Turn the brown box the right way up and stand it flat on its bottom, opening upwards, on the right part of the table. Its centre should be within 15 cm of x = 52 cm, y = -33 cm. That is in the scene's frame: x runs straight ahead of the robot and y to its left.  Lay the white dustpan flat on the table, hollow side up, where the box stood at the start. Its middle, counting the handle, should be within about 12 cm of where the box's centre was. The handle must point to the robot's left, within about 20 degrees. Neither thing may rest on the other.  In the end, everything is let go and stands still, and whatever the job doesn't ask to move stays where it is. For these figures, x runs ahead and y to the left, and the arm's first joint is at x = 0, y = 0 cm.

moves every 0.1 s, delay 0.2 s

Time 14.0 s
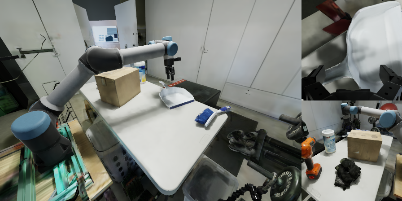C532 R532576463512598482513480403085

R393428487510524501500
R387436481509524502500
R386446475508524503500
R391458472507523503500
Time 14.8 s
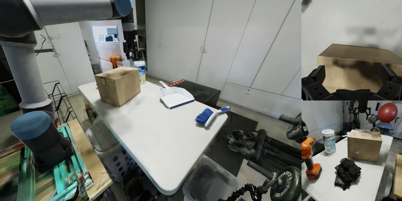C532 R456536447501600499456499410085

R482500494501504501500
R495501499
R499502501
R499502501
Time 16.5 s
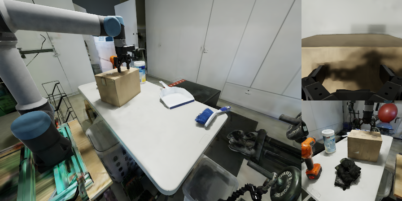C532 R450558446500600500452500413085

hold
R501503500
R501505500
R500506500
R500506500
R500506500
R500505500
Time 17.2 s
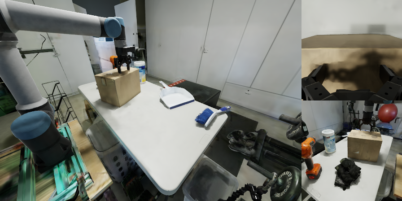C532 R450560446500600500452500413085

R500505500
R500505500
R500506500
R500506500
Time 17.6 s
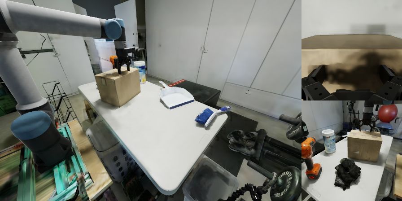C532 R450562446500600500452500413085

R500506500
R500506500
R501505499
R502504498500500502500
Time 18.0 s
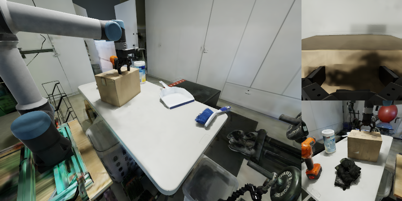C532 R451563446500600501452501413085

R507502495502500505500
R510501493503500507500
R513501492504500508500
R513501492503500508500
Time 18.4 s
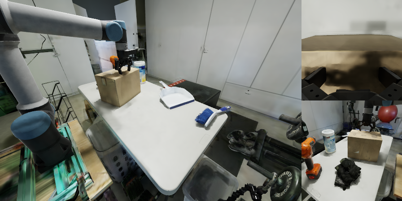C532 R453563445496600503452501413085

R513501492504500508500
R513501492504500508500
R513502492504500507500
R514502492503500508500
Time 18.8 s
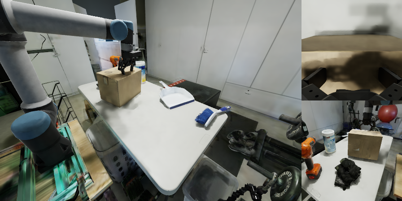C532 R458563442485598509452500413085

R514502492504500508500
R513502493504500508500
R513503493504500507500
R513503493504500507500
